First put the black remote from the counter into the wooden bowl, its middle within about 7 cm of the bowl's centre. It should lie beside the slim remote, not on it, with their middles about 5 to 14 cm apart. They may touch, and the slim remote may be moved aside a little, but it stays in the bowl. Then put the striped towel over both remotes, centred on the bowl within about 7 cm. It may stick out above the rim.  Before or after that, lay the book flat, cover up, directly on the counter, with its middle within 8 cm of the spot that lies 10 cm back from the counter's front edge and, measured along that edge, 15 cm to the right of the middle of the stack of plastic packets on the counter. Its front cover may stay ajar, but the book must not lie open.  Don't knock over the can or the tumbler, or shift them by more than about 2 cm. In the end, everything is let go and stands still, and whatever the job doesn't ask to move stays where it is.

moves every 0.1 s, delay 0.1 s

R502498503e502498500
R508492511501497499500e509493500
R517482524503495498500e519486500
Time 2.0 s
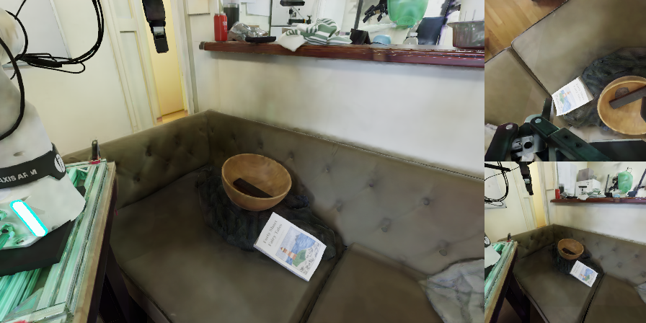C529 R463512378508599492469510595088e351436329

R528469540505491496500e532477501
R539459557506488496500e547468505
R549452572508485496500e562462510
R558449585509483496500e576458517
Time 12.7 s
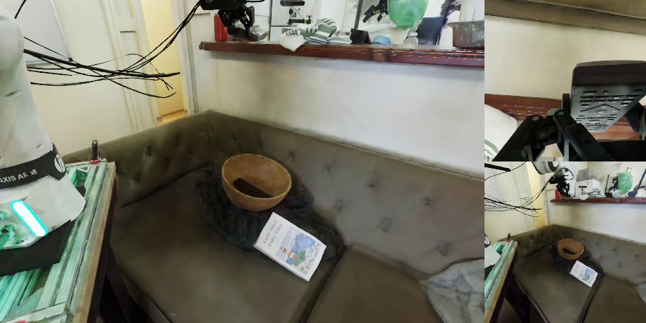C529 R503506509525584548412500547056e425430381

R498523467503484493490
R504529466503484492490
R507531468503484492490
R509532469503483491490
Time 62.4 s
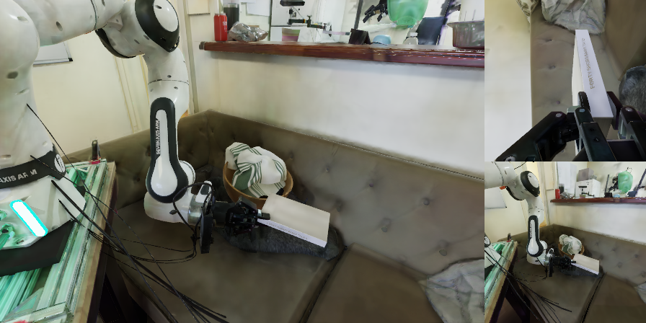C529 R521622380599514495486599501023e438498417

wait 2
R495480513500497499490
R490460526501495499490
R484441538501492499490
R479427545501491499490
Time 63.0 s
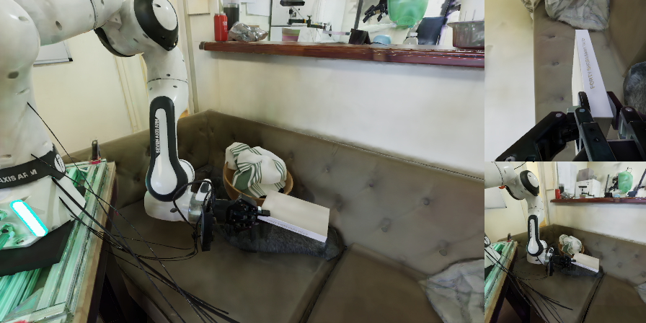C529 R521619383599512498488599501023e436496418

R481440534500493500490
R479438532500493501490
R479436531500492501490
R479429535500491501490
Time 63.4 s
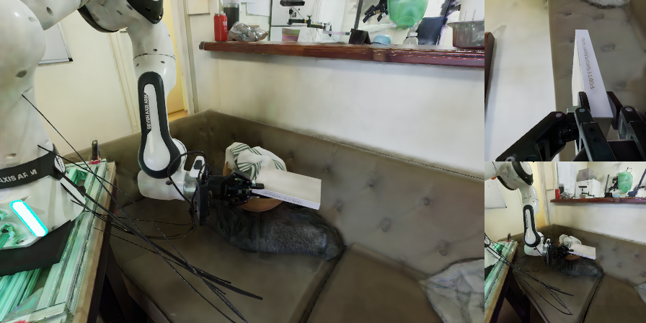C529 R517603395599510505490600501023e428481419

R477424539500490501490
R475421542500490501490
R474420542501490501490
R473421541501490501490
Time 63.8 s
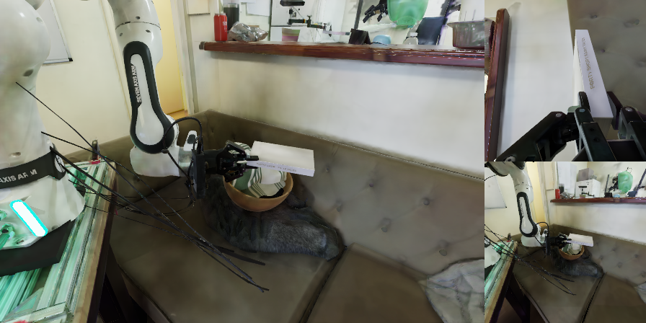C529 R513585408599507513493600500023e421463415

R473422539501490501490
R472423539501489501490
R472424539501489502490
R472425539500489502490
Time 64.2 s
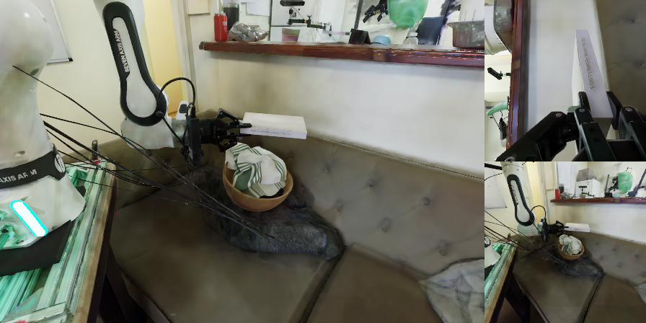C529 R508564421597504522496600501023e414444403

R472426538500490502490
R471427539501490503490
R471428539501489503490
R471429541501488503490
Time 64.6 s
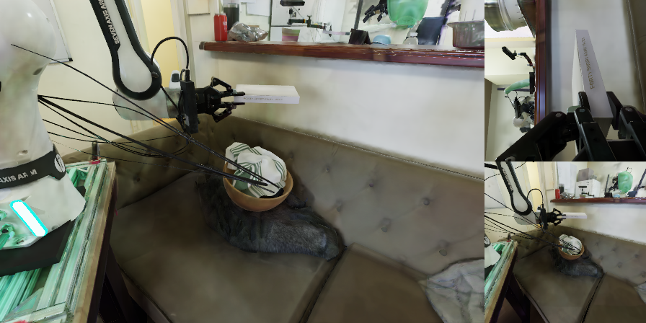C529 R503543434595501530498600501023e411429385

R471430541501488503490
R471434546500487502490
R471437550500487501490
R472443558500486501490
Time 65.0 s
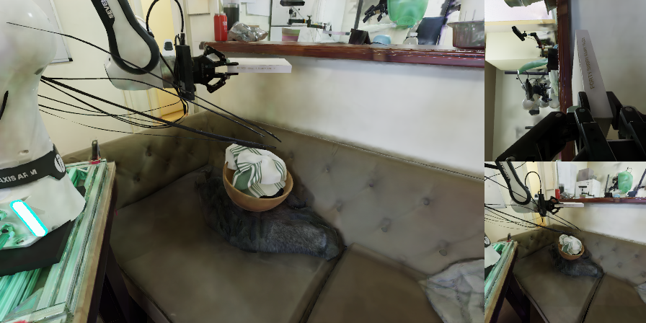C529 R498523447593500537499600502023e410421366

R474447566500486500490
R478457566500487500490
R481466563500488500490
R483474559500489500490
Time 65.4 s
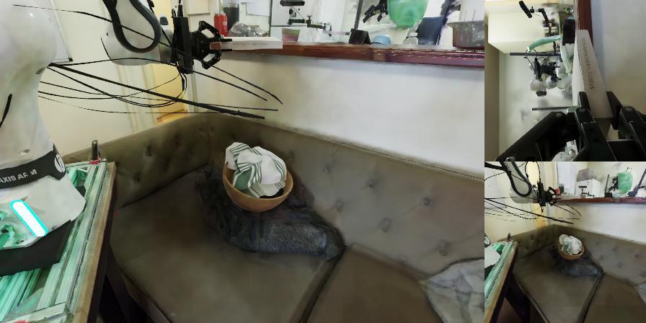C529 R493509462589499545499600503023e410419358

R486483547499491500490
R488487549499491499490
R489489553499490499490
R489488559499489499490
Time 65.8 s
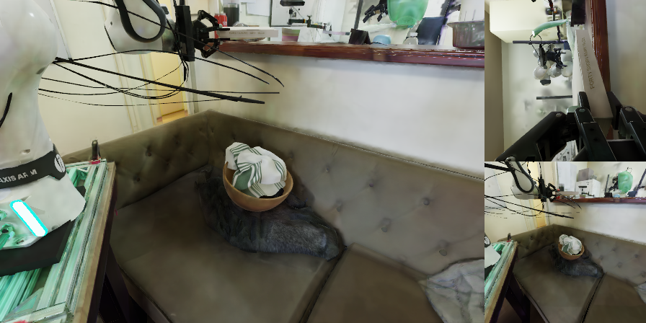C529 R492502473587498550500600504023e409419360

R489491552499490499490
R495494553498492500490
R500497555498493500490
R503498556498493500490
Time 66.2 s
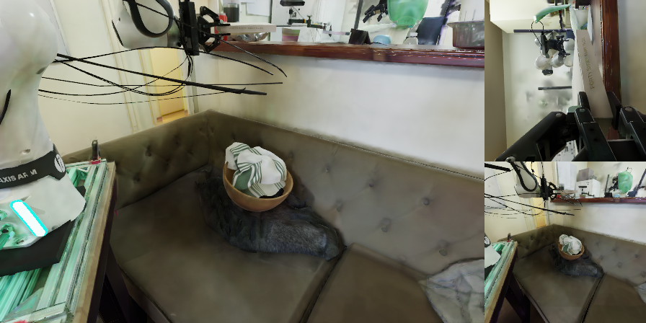C529 R492499484584497553500600505023e409420366

R510502557498494500490
R516505557498495500490
R517507553498496501490
R519509553499496501490
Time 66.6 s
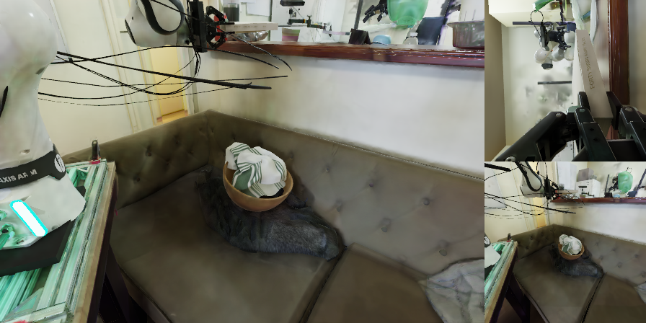C529 R496498496583497555502600504023e409424376

R520510554499496501490
R518510551500496502490
R519511552500496502490
R519511554501496503490
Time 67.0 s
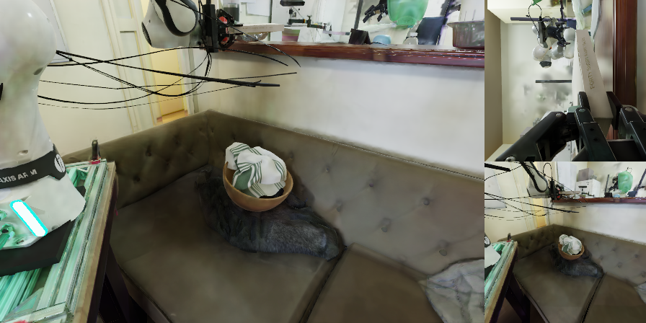C529 R503499507583496556503600502023e410429387

R517510551501497503490
R515513551501497503490
R512514549501497503490
R506513541501496503490
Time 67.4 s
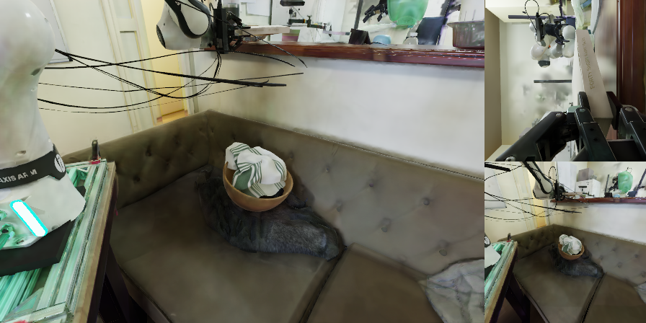C529 R511501518583496555503600503023e413436396

R503514537500496503490
R501513534500496503490
R500512532501497503490
R497509527501497503490
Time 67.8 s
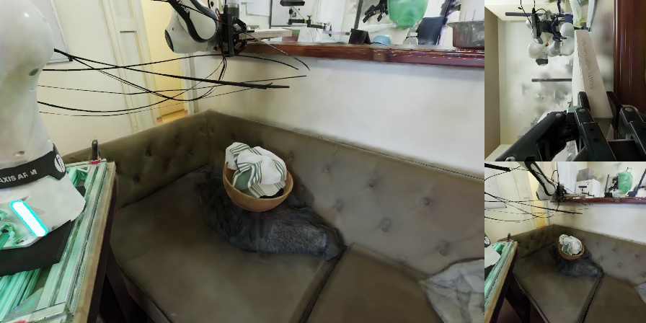C529 R515504525583496556503600503023e415443402

R496510524500497503490
R495511521500497503490
R494511520500497503490
R494510519500497503490
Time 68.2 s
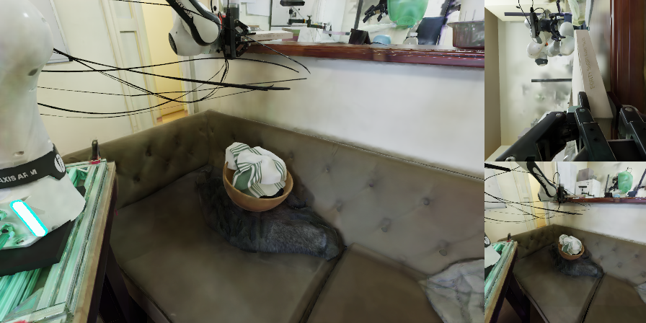C529 R516507528583496556503600503023e416446405

R493510518500496503490
R493511517500496503490
R492512515499496503490
R491511514499496503490
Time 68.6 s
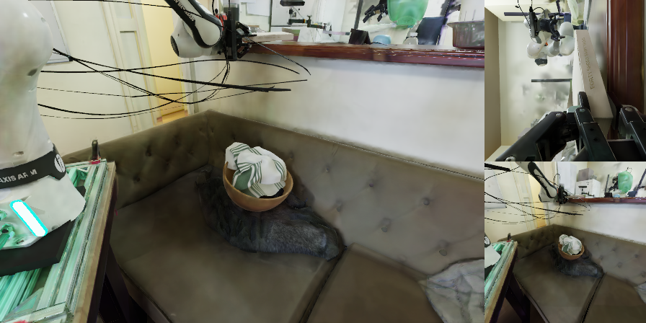C529 R517508529583495555503600504023e417448407

R490510514500496503490
R490509513500496503490
R489508513500496503490
R489508513500496503490
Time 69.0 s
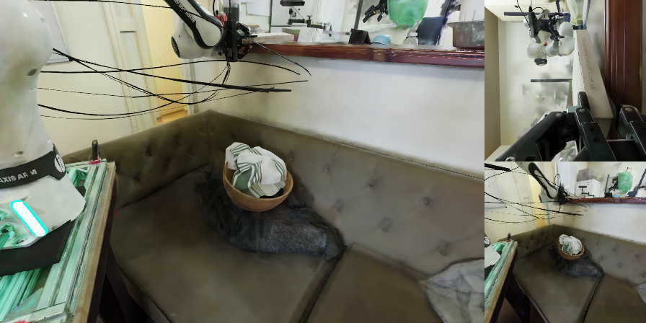C529 R518509530583495555503600503023e417449407

R489508513500496504490
R490507511500497503490
R493505508499498502490
R497504504
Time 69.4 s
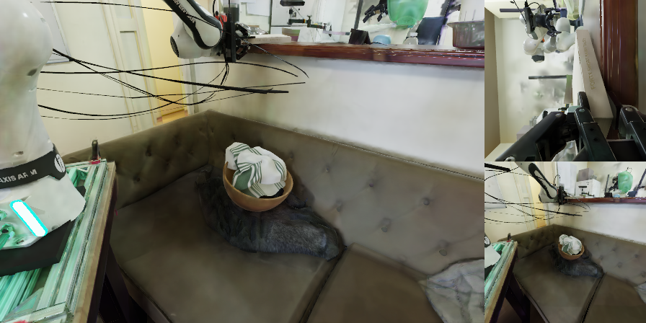C529 R515510532582497557501600504023e417449408

R498504502
R499504500
R500504499
R500504499
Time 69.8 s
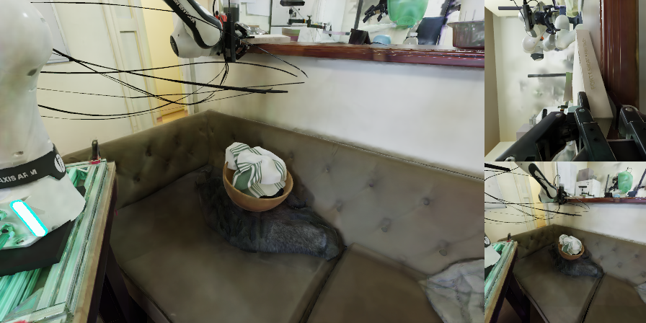C529 R515510533582497558501600504023e417450408

R500504499
R500504499
R500504499
R500504499
R500504499
R500504499
R500504499499500500523
R500504499499500500523
R500504499499500500523
R500501499500500500516
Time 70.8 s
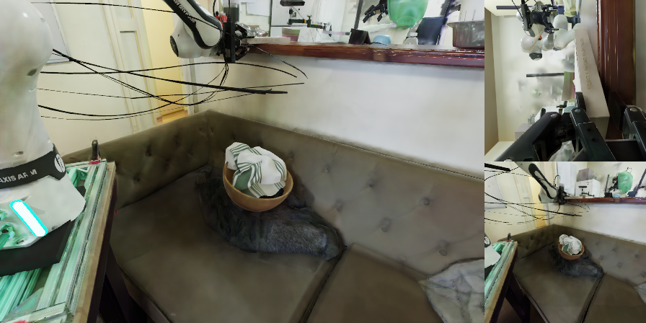C529 R515511533581498558500600503034e417450408

R500496499501500499507
R500492499
R500492499
R500492499
R500493499
R500493499
R500493499
R500493499
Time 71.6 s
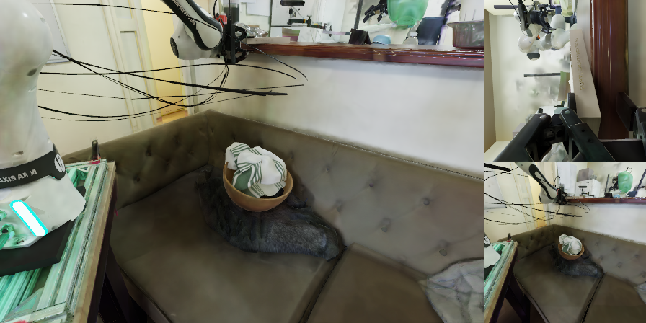C529 R515512533581499558500600502046e417450408

R490495493
R480497486
R471500479
R465501474
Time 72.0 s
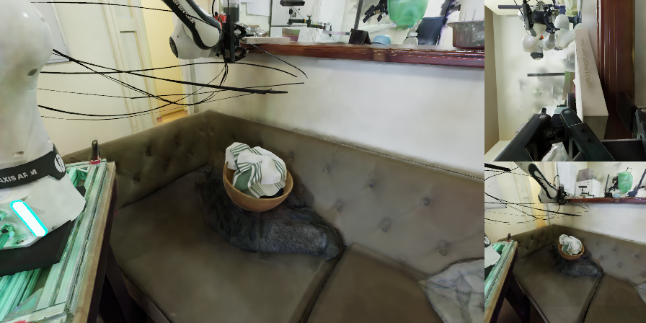C529 R513511532581497558501600503046e416449407

R463495470500500501540
R465489469500500501540
R472487471500500502540
R472476470500501501531
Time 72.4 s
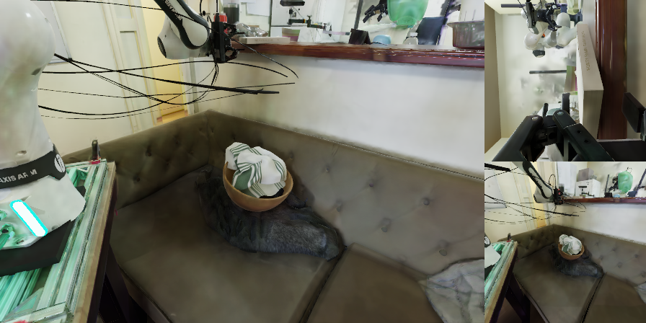C529 R504509528581497559501600504061e412443403

R471466468499501501522
R477472473498501500513
R484483478498501500505
R493494482498502500500
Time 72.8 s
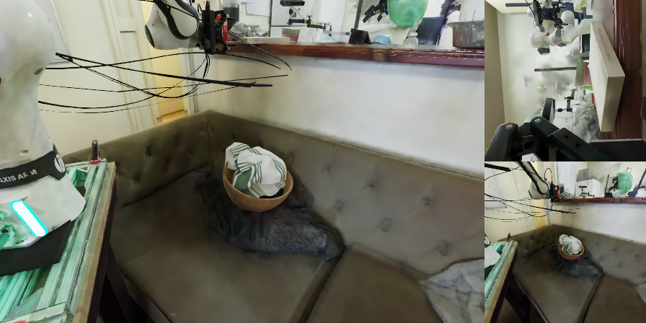C529 R497500523580497559500600505088e409435395

R497502487498502500500
R499505490497502500500
R499504492498502499500
R499502494
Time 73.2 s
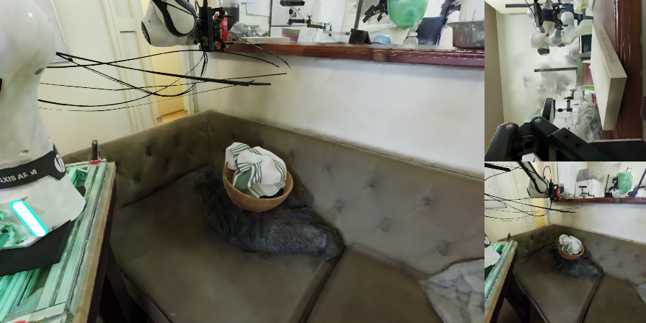C529 R496500520580497559500600504088e409433393

R499500495
R500499497
R501498498
R502499499
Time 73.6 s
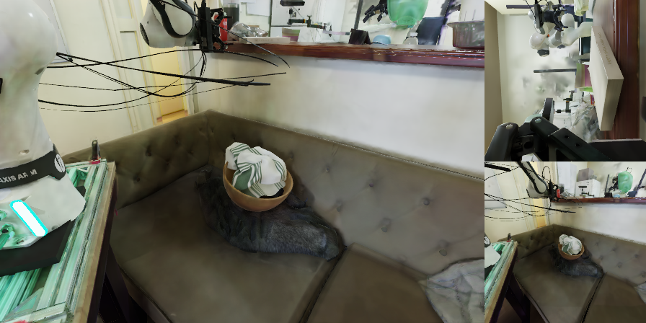C529 R495500519581497558501600503088e408433392

hold
hold
hold
hold
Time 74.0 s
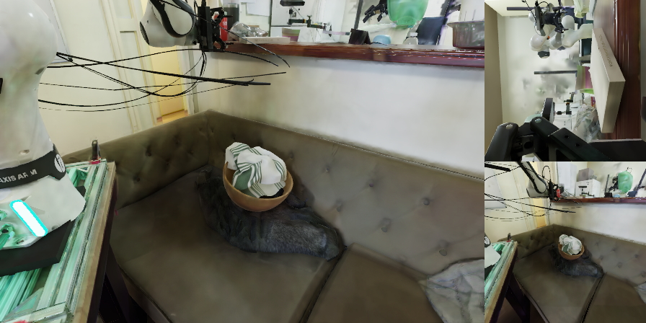C529 R496499519581497558501600504088e408433392

hold
hold
hold
hold
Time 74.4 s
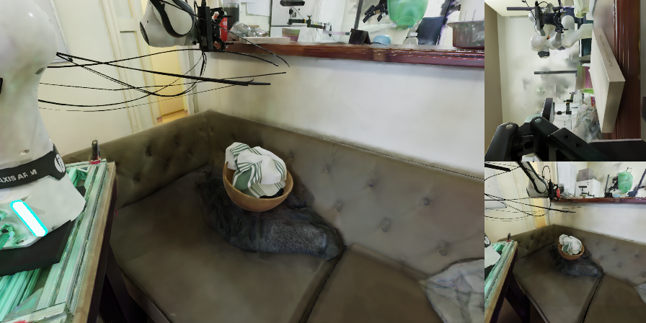C529 R496500519581497558501600504088e408433392

hold
hold
hold
hold
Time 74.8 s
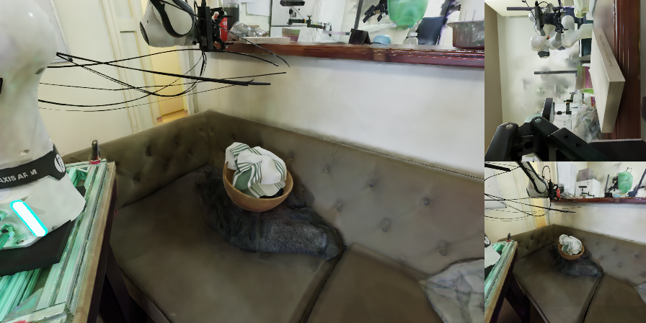C529 R496500519581497558501600504088e408433392

hold
hold
hold
hold
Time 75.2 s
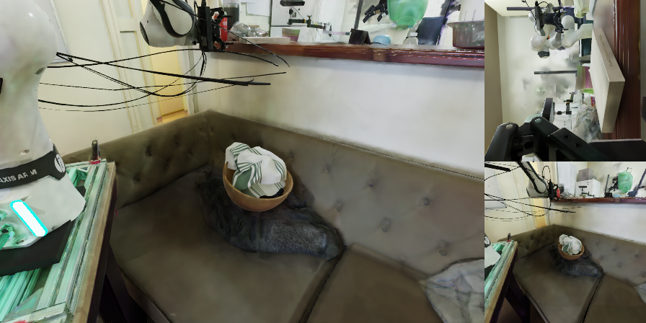C529 R496500519581497558501600504088e408433392

done
